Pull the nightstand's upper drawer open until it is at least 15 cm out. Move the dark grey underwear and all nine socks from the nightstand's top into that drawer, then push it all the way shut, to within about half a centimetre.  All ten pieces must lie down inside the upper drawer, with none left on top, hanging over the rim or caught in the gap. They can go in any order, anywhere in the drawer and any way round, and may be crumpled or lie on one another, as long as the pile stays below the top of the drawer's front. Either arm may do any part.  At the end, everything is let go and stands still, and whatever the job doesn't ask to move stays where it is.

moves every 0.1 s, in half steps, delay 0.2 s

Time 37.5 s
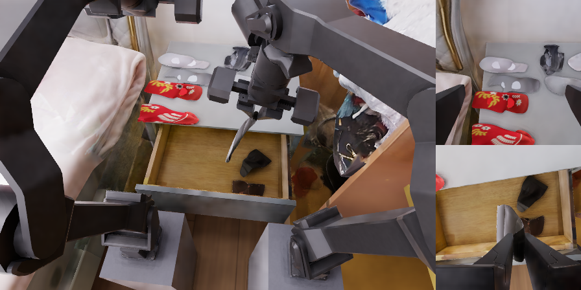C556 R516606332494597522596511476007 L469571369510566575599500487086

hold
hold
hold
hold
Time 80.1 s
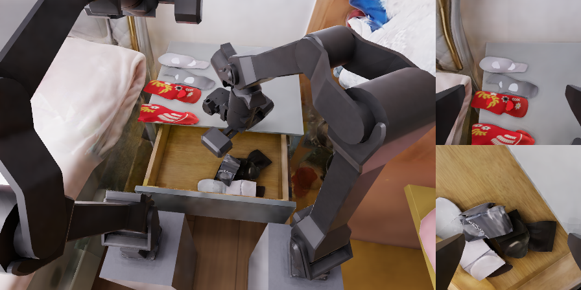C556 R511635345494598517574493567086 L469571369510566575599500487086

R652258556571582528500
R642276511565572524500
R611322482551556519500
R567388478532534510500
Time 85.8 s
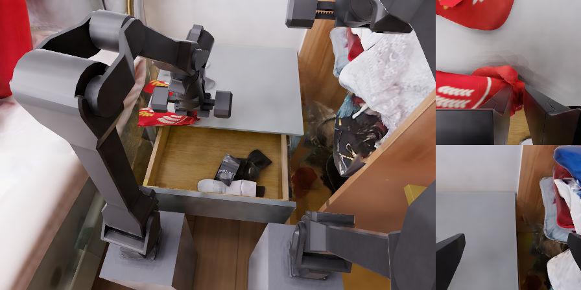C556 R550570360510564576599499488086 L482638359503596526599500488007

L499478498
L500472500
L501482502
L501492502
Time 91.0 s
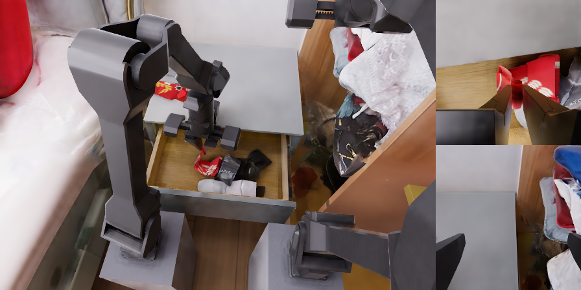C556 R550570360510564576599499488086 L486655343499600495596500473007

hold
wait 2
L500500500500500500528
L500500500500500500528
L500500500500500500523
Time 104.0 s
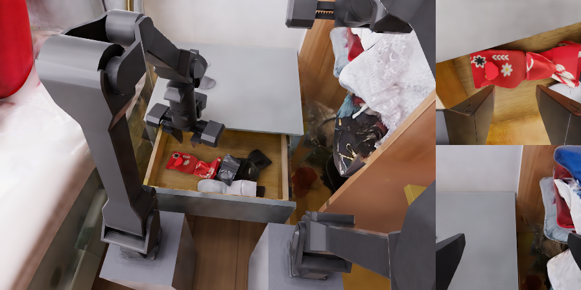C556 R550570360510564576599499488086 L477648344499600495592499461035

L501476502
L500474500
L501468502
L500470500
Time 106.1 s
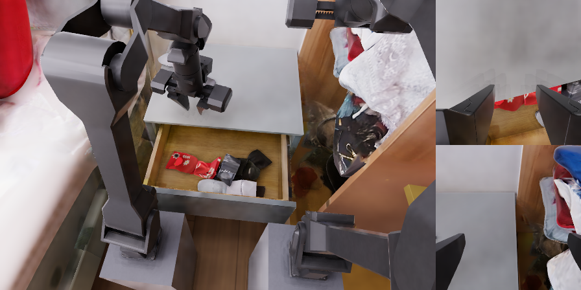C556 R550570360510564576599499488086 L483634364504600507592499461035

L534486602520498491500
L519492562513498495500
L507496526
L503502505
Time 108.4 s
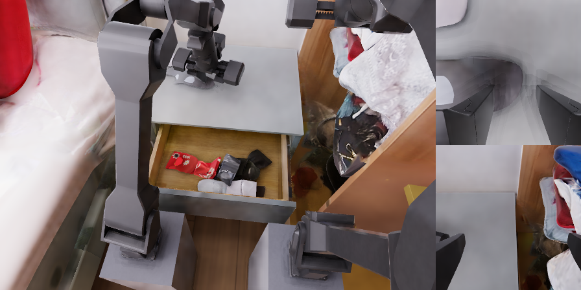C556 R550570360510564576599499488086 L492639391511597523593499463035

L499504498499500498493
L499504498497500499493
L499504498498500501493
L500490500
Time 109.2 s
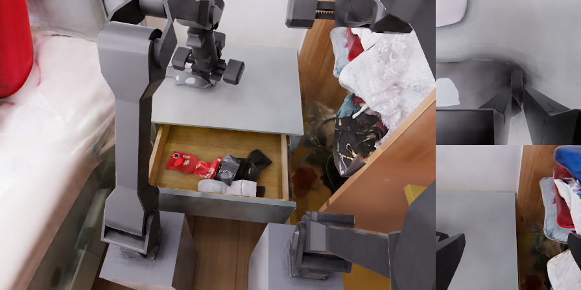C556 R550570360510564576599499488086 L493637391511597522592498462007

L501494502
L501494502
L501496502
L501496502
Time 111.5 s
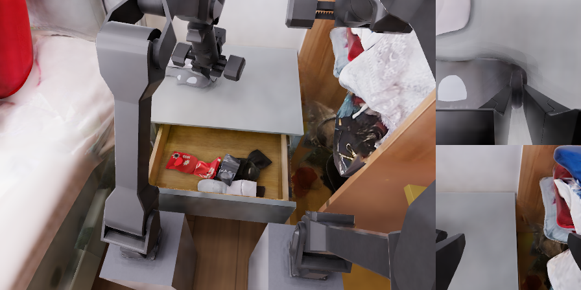C556 R550570360510564576599499488086 L493635391511597523592498462007

L507446433496496497493
L504434414496494497493
L501432395495494498493
L496434382495494498493
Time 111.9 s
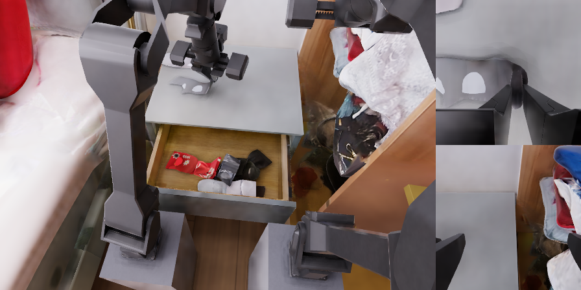C556 R550570360510564576599499488086 L494626381512597522593497464007

L492440373495492498493
L484450371495492498493
L479462375495492498493
L477472383495494498493
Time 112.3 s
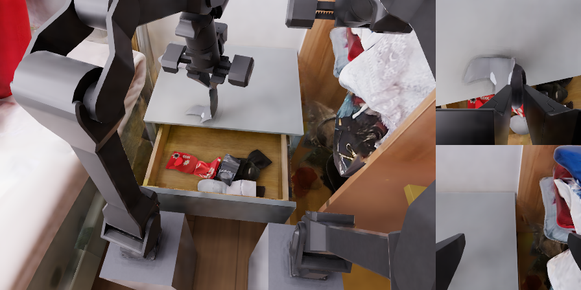C556 R550570360510564576599499488086 L493612358511597520595495468007

L475482398495494498493
L476492416496496500493
L482498437497496499493
L488500461
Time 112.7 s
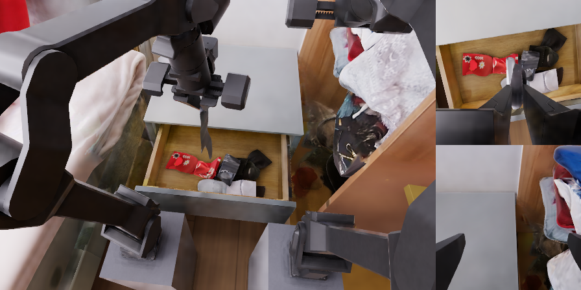C556 R550570360510564576599499488086 L488606336511598517596494473007

L494500485
hold
hold
hold
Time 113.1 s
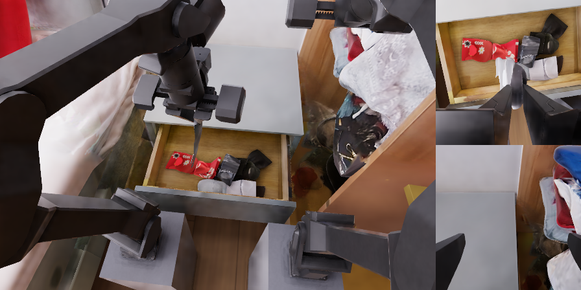C556 R550570360510564576599499488086 L486606330511598517596493475007

hold
hold
hold
hold
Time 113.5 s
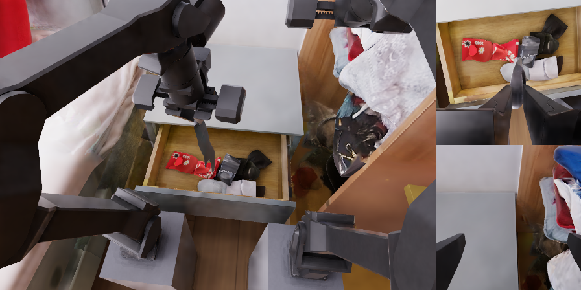C556 R550570360510564576599499488086 L486606330511598517596493475007

hold
hold
hold
hold
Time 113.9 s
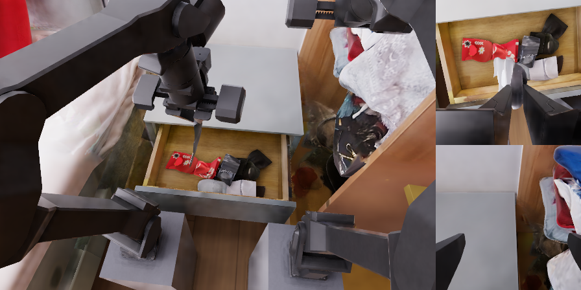C556 R550570360510564576599499488086 L486606330511598517596493475007

hold
L502510504498500501493
L508542511496500505493
L513582520489500506493
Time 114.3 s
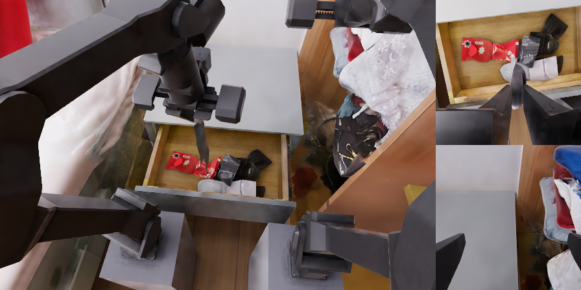C556 R550570360510564576599499488086 L486606330511598517596493475007

L513620520484500508493
L508642511482500509493
L501650493482500509493
L491644478482500509493
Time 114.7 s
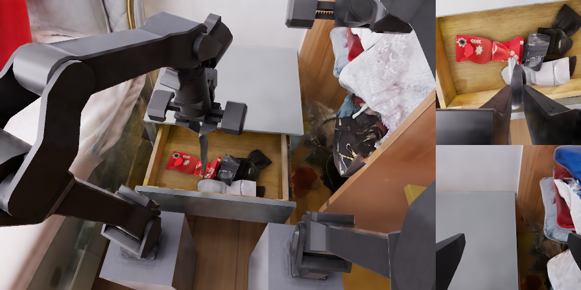C556 R550570360510564576599499488086 L488624333506599509597496475007

L484624465485500510493
L483596464489500508493
L487558475493500504493
L494522489
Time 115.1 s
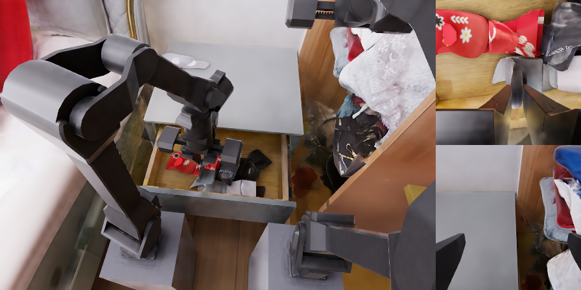C556 R550570360510564576599499488086 L486650327500600498597499474007

L499504498
hold
hold
hold
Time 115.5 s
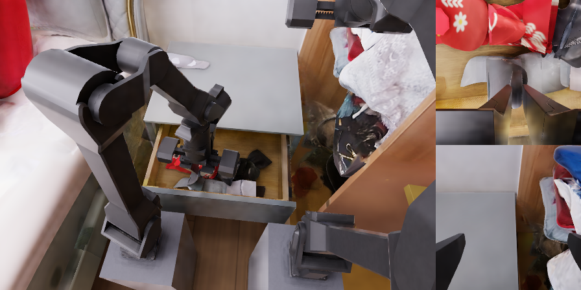C556 R550570360510564576599499488086 L485655325499600496597500475007

L500500500500500500527
L500500500500500500527
L500500500500500500523
hold
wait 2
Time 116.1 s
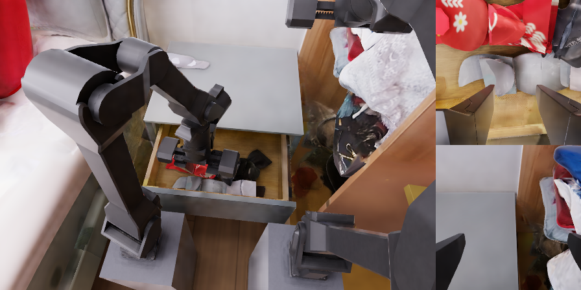C556 R550570360510564576599499488086 L485655325499600496597500475034

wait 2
L500490500
L500478500
L500470500
L500470500
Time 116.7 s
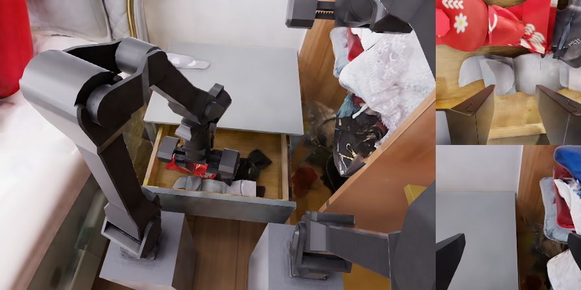C556 R550570360510564576599499488086 L485654325499600496597500475034

L500470500
L500470500
L500470500
L500470500
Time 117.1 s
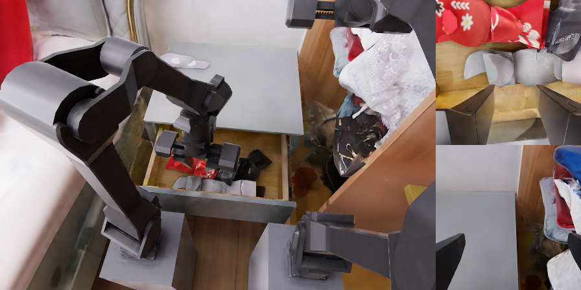C556 R550570360510564576599499488086 L485648325499600496597500475034

L500472500
L500484500
L500494500
hold
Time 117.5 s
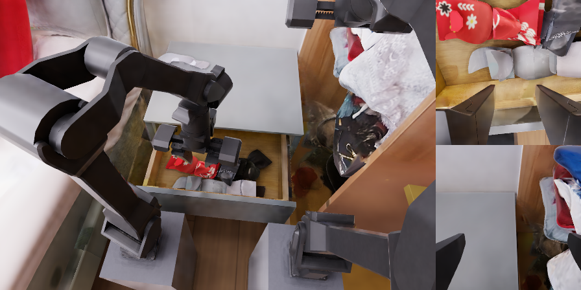C556 R550570360510564576599499488086 L485643325499600496597500475034

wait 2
L503498505
L509494522502500499500
L514488544505500497500
L520480568507500496500
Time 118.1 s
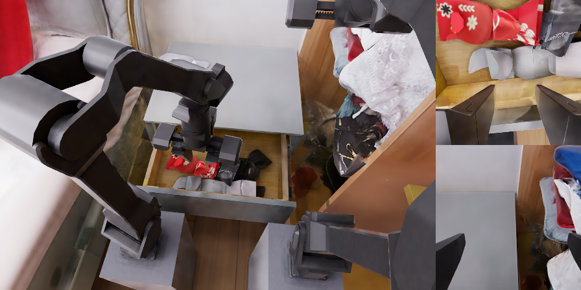C556 R550570360510564576599499488086 L485642326499600496597500475034

L523476587509500495500
L527474606512500493500
L524472618515500494500
L523472628515500494500
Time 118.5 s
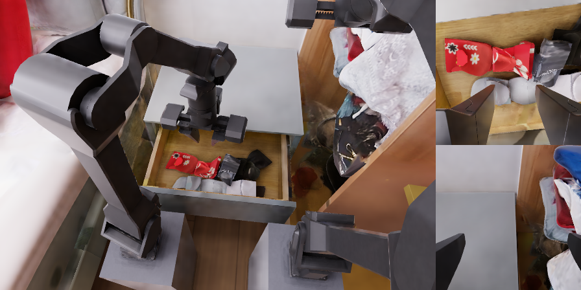C556 R550570360510564576599499488086 L489639338501600500597499475034

L516474634515500494500
L508478636515500494500
L501480635516500496500
L495484632517500498500
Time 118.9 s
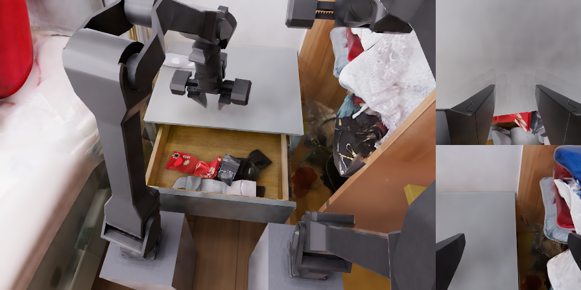C556 R550570360510564576599499488086 L494634367506599511597497475034

L490488623517500498500
L484492610515500499500
L480494599512500498500
L480496585511500499500
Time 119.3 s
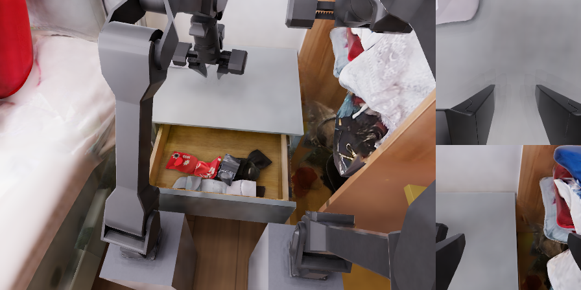C556 R550570360510564576599499488086 L493632390508597521597497475034

L481500567509500500500
L486500546509500500500
L492500527
L497502511
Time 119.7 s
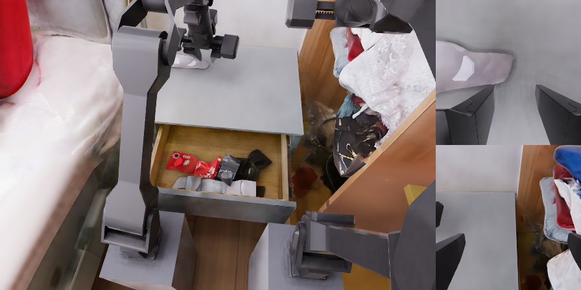C556 R550570360510564576599499488086 L489632409509595529597498475034

hold
hold
hold
hold
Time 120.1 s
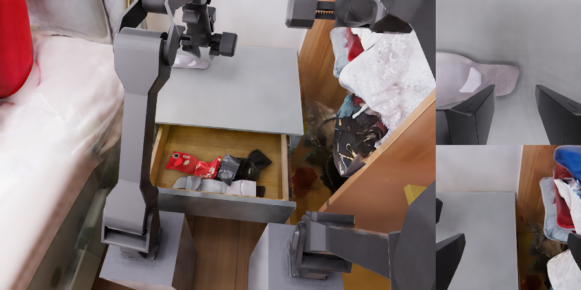C556 R550570360510564576599499488086 L488632411509595530597499475034

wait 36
L500508504
L501516506
L502520508
L503518505
L503516505
L502514504
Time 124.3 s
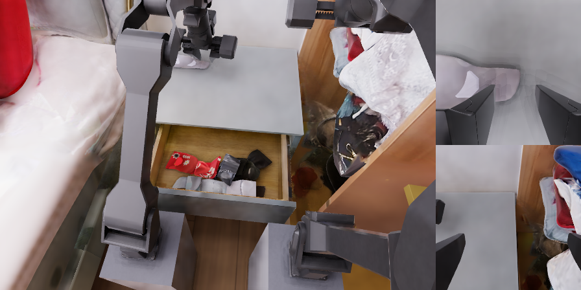C556 R550570360510564576599499488086 L488635412509595530597499475034

L501510502
L501510502
L501512502
L502512504
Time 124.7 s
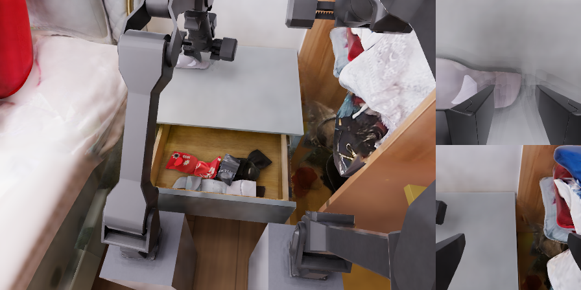C556 R550570360510564576599499488086 L489638413509595531597499475034

L501510502
L501504502500502500466
L500504500498502501466
L502504499498500501481
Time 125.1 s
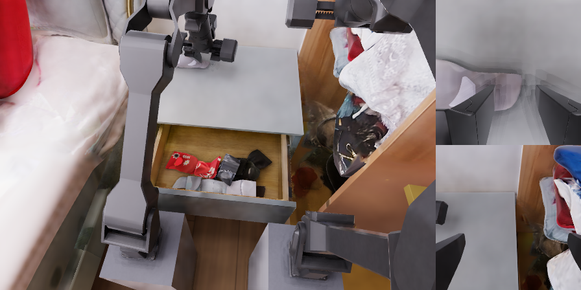C556 R550570360510564576599499488086 L489639414510595531597499475026

L501506497498500501493
L498506496498500501493
L501504497500500500493
L499494498
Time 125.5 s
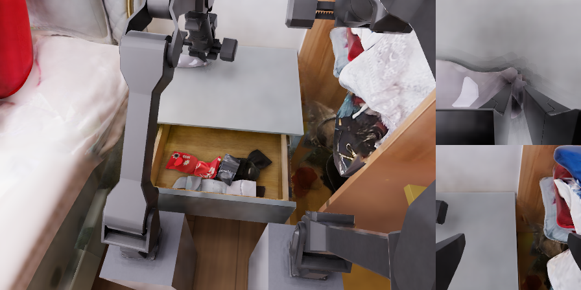C556 R550570360510564576599499488086 L489638414510594531596499474007

L499480498
L500472500
L501480502
L502486504
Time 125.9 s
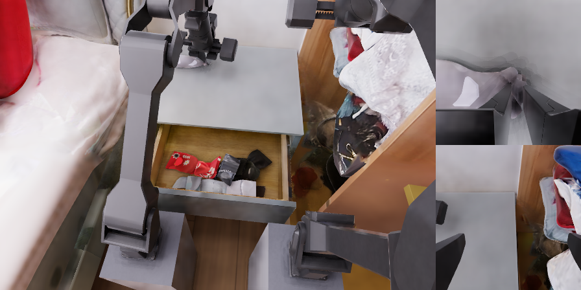C556 R550570360510564576599499488086 L489638413509595530596499474007

L501494502
L501492502
L499494503
L500492504
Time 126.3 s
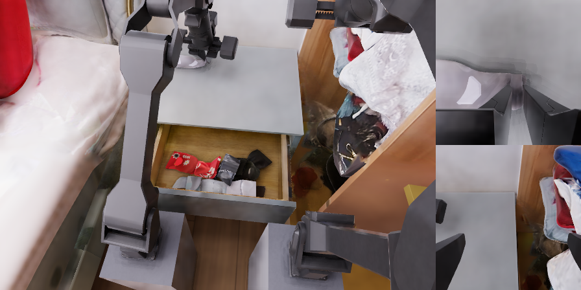C556 R550570360510564576599499488086 L489636413509595530596499474007

L501494502
L499496503
hold
hold
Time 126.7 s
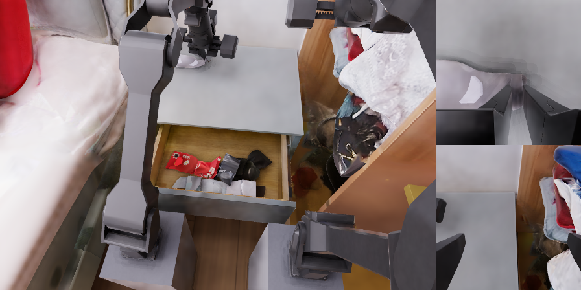C556 R550570360510564576599499488086 L489635413510595530596499474007

hold
L500496496
L501484484497500499493
L505466466497498499493
L507450444495498498493
L506440426495496498493
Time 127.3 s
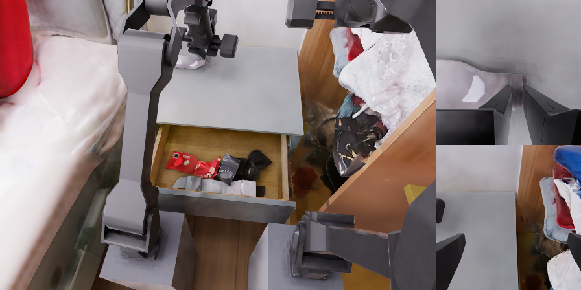C556 R550570360510564576599499488086 L489634412510595530596499474007

L504434410495496498493
L501432395495496498493
L496434382493494499493
L491440371493494499493
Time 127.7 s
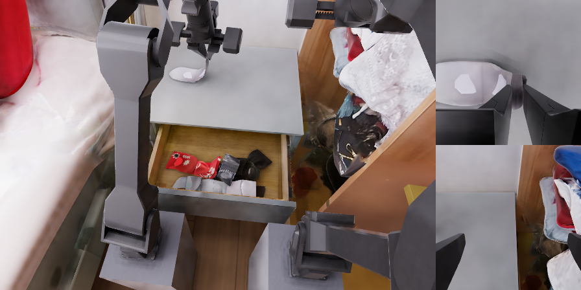C556 R550570360510564576599499488086 L490620396510596527597496477007

L486450363492494498493
L482462360492494498493
L479474362493494499493
L477486367495494498493
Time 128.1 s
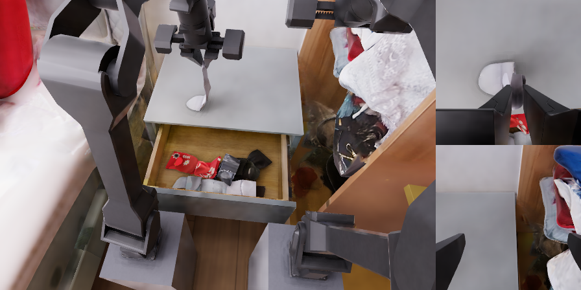C556 R550570360510564576599499488086 L488608371509597523598495481007

L476496377495494498493
L475504389493494499493
L477510406496496500493
L479512423496496500493
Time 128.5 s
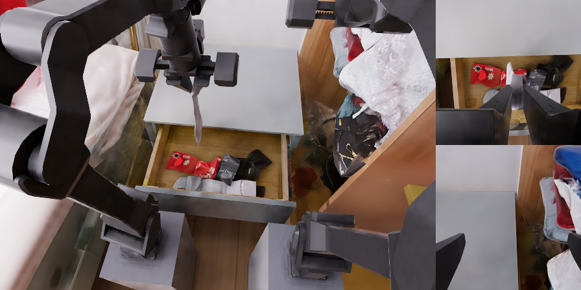C556 R550570360510564576599499488086 L484604345509598520599493485007

L484512445
L489508467
L496502488
L500500496
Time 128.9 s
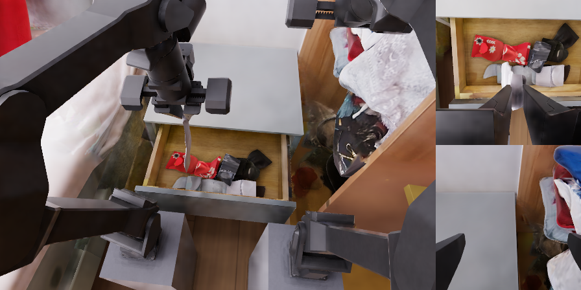C556 R550570360510564576599499488086 L480606331509598518599493488007

hold
hold
hold
hold
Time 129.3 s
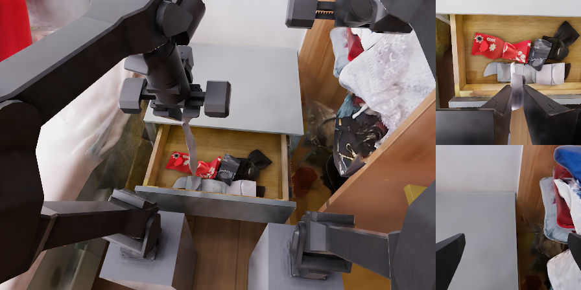C556 R550570360510564576599499488086 L480606330509598518599493488007

hold
hold
hold
hold
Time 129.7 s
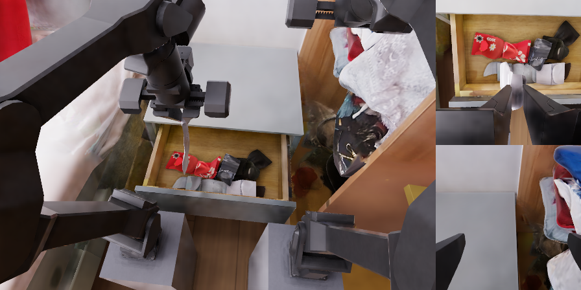C556 R550570360510564576599499488086 L480606330509598518599493488007

hold
hold
hold
hold
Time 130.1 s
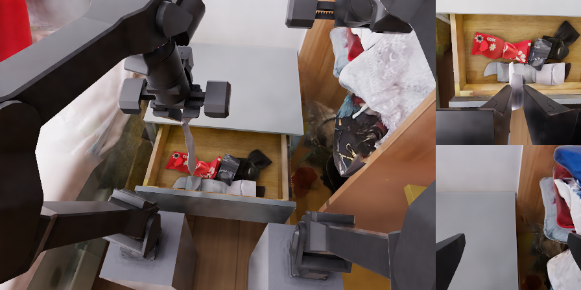C556 R550570360510564576599499488086 L480606330509598518599493488007

L501510506
L506542515495500503493
L510582524489500506493
L512618523485500506493
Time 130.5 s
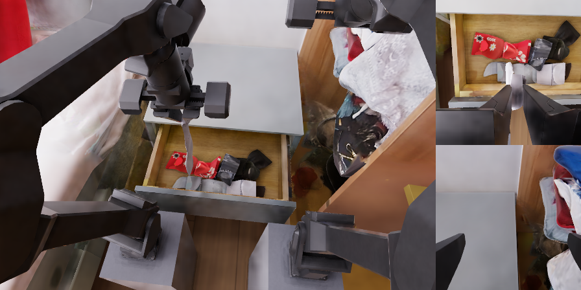C556 R550570360510564576599499488086 L480608331509598517599493488007

L507642512481500508493
L500650496481500508493
L491642478481500508493
L486624465483500507493
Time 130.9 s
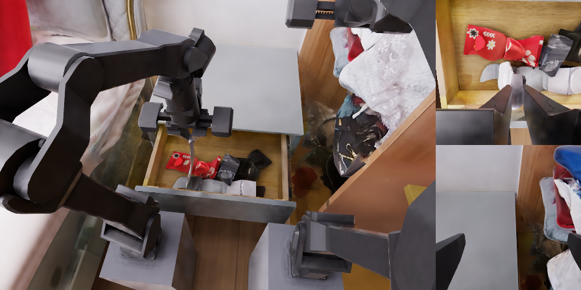C556 R550570360510564576599499488086 L481631333504600506599497488007

L488594464487500505493
L491556475493500504493
L497524490
L499506498
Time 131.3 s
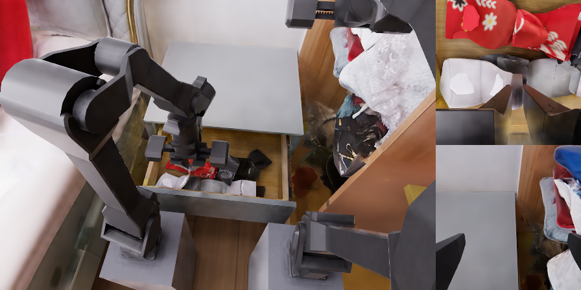C556 R550570360510564576599499488086 L479653327500600497599499488007

hold
hold
hold
hold
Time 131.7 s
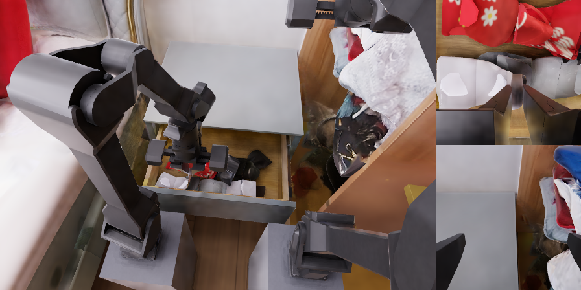C556 R550570360510564576599499488086 L479655326500600496599500489007

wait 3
L500500500500500500540
L500500500500500500540
L500500500500500500537
L500500500500500500515
hold
